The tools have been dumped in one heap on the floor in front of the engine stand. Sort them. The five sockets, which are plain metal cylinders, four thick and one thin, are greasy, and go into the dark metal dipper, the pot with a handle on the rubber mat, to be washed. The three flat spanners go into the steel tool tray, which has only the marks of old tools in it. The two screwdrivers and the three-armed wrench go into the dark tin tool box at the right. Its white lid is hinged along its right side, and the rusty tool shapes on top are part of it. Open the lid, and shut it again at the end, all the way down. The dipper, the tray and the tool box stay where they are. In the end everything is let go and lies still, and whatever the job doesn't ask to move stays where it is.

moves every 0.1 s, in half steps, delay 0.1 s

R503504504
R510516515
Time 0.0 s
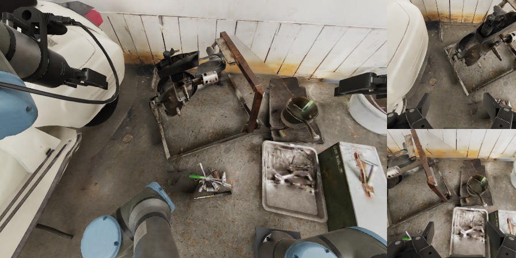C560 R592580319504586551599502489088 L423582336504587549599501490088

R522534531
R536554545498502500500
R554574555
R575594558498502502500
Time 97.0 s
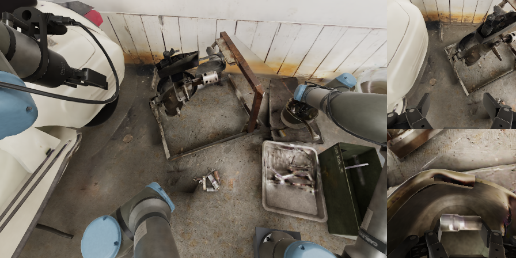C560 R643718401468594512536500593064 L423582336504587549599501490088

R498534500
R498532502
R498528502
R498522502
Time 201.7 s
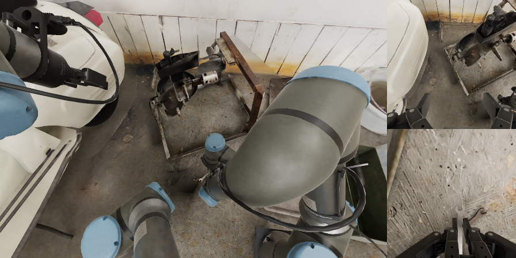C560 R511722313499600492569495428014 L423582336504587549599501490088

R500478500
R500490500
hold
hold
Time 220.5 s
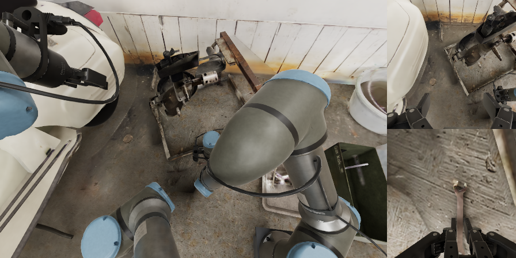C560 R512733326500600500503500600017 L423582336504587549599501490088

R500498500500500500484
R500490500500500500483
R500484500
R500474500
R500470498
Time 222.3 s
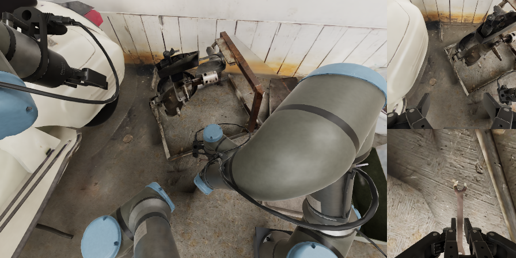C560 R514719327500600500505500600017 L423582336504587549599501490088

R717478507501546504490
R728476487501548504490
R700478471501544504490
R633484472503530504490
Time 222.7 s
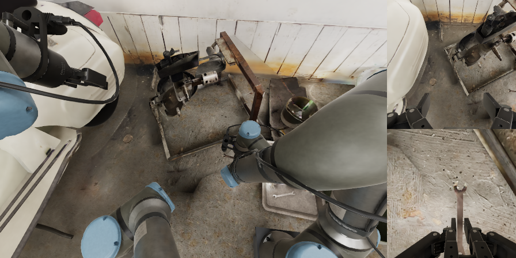C560 R550716327498600500532500595017 L423582336504587549599501490088

R562492483502514502490
R514498496
hold
hold
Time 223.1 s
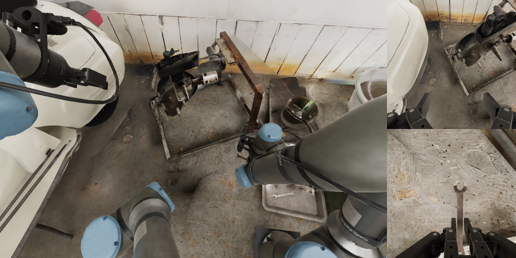C560 R563715324497600502541500591017 L423582336504587549599501490088

hold
R512502502500504500490
R550506509500514502490
R601514515500528502490
R645520515501540504490
R672524505503548504490
R684524491503550504490
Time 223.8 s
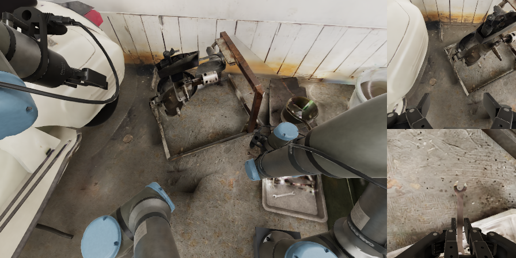C560 R581717326496600503556500583017 L423582336504587549599501490088

R674524476502548502490
R643520470502538502490
R594514475502526502490
R543506488500512502490
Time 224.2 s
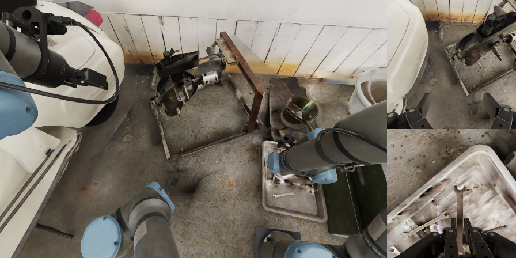C560 R610721323496600506577500564017 L423582336504587549599501490088

R510502499
hold
hold
hold
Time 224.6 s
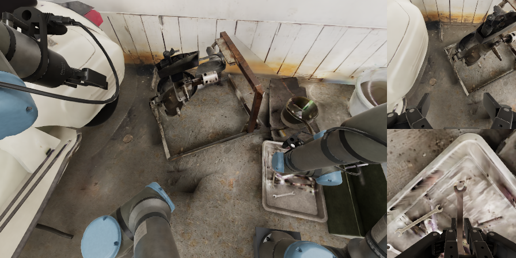C560 R614721322495600506579500561017 L423582336504587549599501490088

R500510500
R500520500
R500528500
R500526500
R500526500
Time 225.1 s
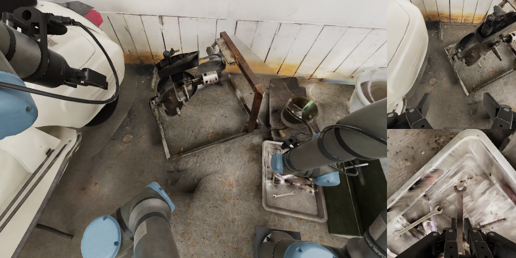C560 R614725322495600506579500561017 L423582336504587549599501490088

R500524500
R500522500
R500518502
R500512502
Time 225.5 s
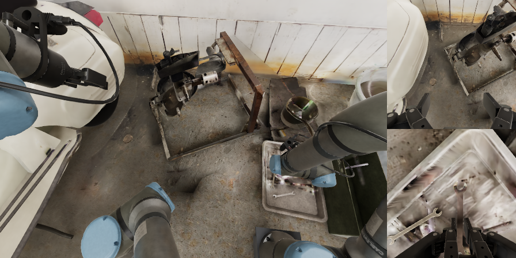C560 R614729322495600505579500561017 L423582336504587549599501490088

R500508502
R500504500500500500518
R500504500500500500518
R500502500500500500518
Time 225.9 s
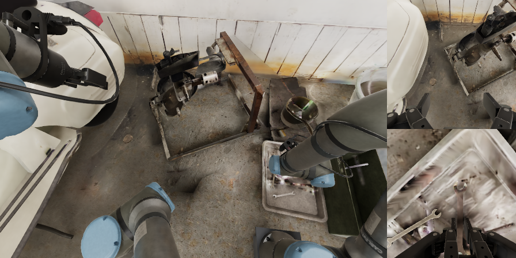C560 R614730322495600505579501561022 L423582336504587549599501490088

R500500500500500500508
R500492500
R500486500
R500476502
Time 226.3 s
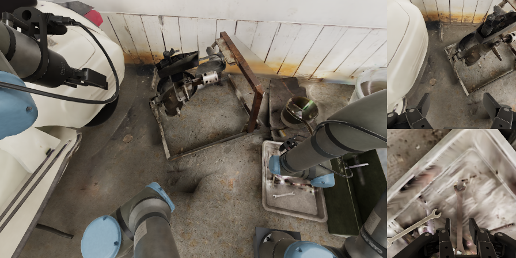C560 R614730322495600505579501561035 L423582336504587549599501490088

R500472500
R500466500500500500466
R500466498500500500466
R500478498500500500468
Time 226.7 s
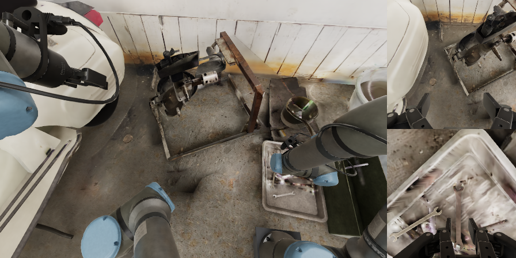C560 R614725322495600505579501561024 L423582336504587549599501490088

R500490498500500500485
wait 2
R504496499
R518482502500504498500
R541460506500510498500
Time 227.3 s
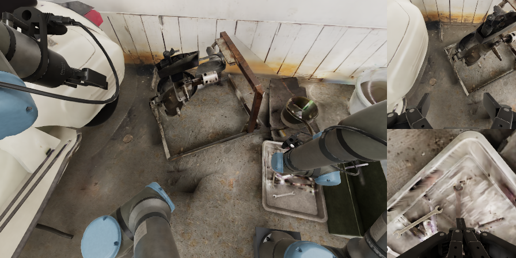C560 R614723322495600505579501561001 L423582336504587549599501490088

R568434509500516498500
R587412504500520500500
R602390494500522498500
R611372483500524498500
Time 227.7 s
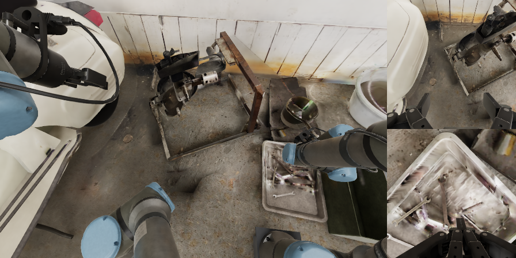C560 R626711323496600505585500553001 L423582336504587549599501490088

R614356466498526498500
R614344446498528498500
R605338427498528498500
R593338415498528498500
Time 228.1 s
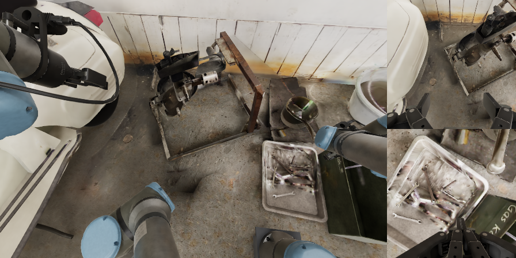C560 R646685316498600504592500539001 L423582336504587549599501490088

R576348407498524500500
R558362407498522500500
R541384414500518498500
R527410432500514498500
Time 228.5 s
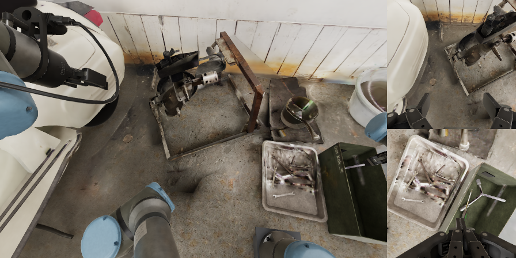C560 R659659299498600503597501524001 L423582336504587549599501490088

R516442453500510498500
R507474479
R503492494
hold
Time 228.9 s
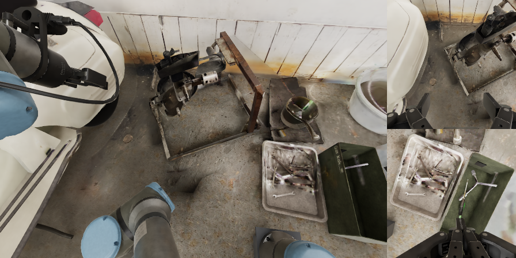C560 R661649292499600503598500519001 L423582336504587549599501490088

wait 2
R523494493500504500500
R579486473500518500500
R651478435498536500500
R704476394496548501500
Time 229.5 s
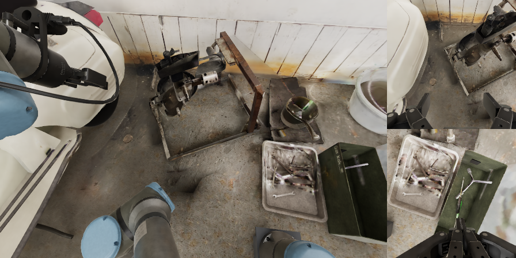C560 R670648289500600503599500512001 L423582336504587549599501490088

R715480360496552501500
R688488351496546501500
R626496384498532500500
R557500442498516500500
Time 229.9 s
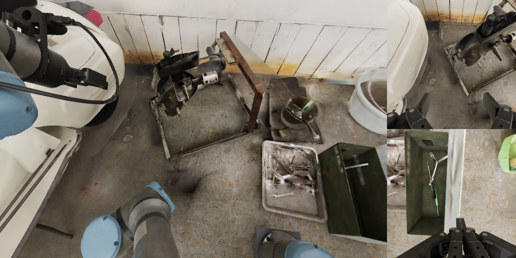C560 R705644266500600501598500483001 L423582336504587549599501490088

R514502484
hold
hold
hold
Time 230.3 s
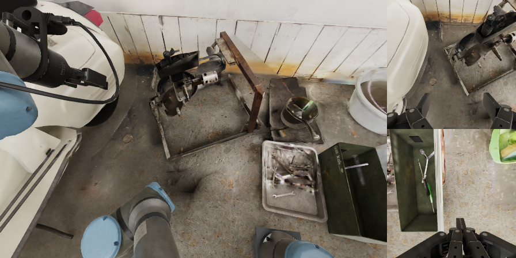C560 R709644261500600500598500478001 L423582336504587549599501490088

R498512502
R496522503
R494532503
R492534501
R492536501
R492536501
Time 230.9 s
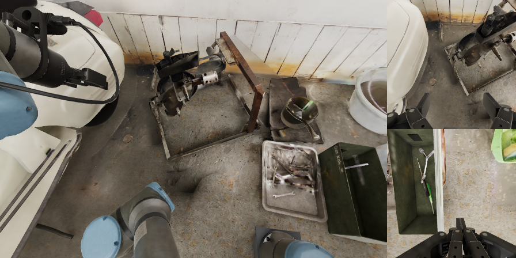C560 R708649261500600500598500478001 L423582336504587549599501490088

R488532504
R482528504
R475520505
R471510506
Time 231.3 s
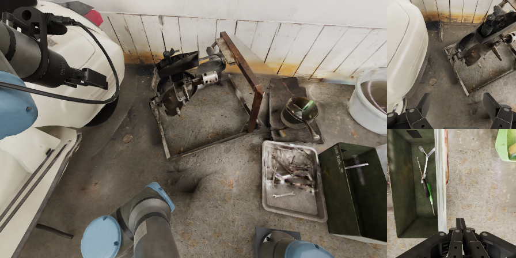C560 R706655262500600500598500478001 L423582336504587549599501490088

R467504509
R467502509
R465500509
R467498507
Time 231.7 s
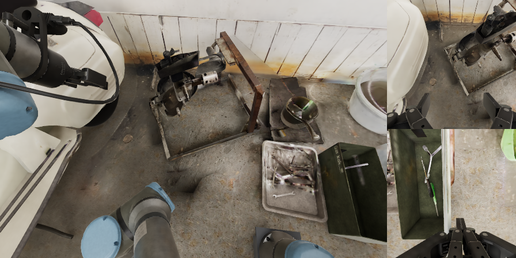C560 R701656263500600500598500478001 L423582336504587549599501490088

R465496509
R467498509
R467498509
R467500507
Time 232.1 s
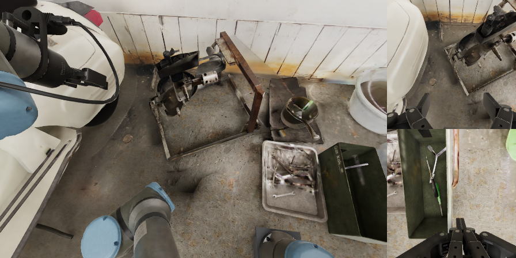C560 R695655264500600500598500478001 L423582336504587549599501490088

R467500507
R467502509
R467504509
R467506509
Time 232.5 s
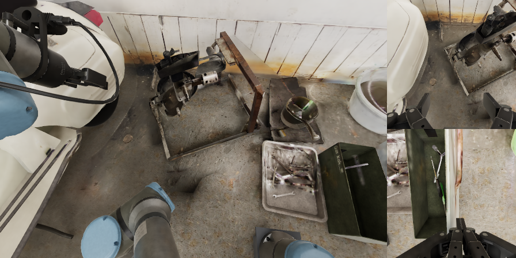C560 R690656265500600500598500478001 L423582336504587549599501490088

R467508509
R467508509
R467510509
R467510507
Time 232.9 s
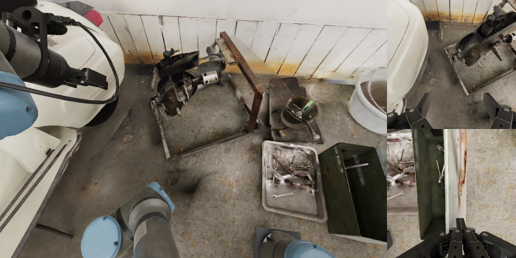C560 R684657267500600500598500478001 L423582336504587549599501490088

R469512506
R469514506
R471516508
R471516508
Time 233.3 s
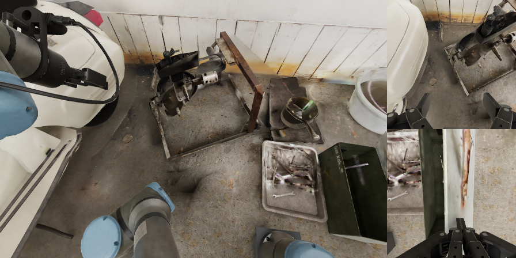C560 R679659268500600500598500478001 L423582336504587549599501490088

R473516506
R473518506
R473520506
R473522506
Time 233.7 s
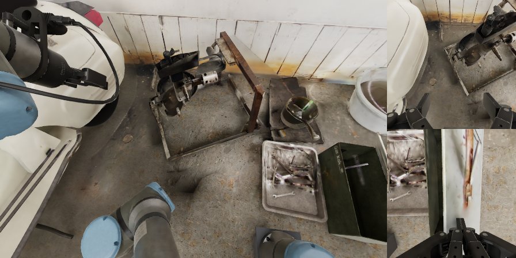C560 R674662269500600500598500478001 L423582336504587549599501490088

R475522505
R475522505
R476524505
R476524505
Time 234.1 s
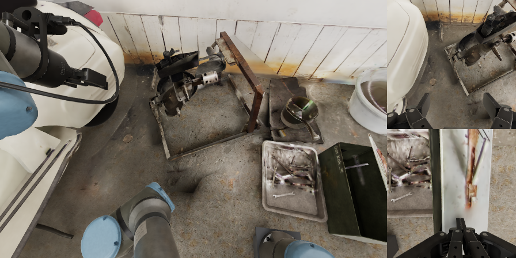C560 R670666270500600500598500478001 L423582336504587549599501490088

R478526505
R478528505
R480530505
R482530504
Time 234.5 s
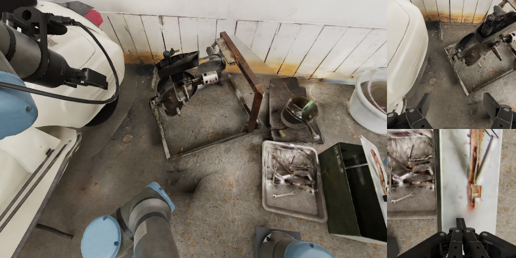C560 R666670271500600500598500478001 L423582336504587549599501490088

R484530502
R484530502
R488522502
R490520501
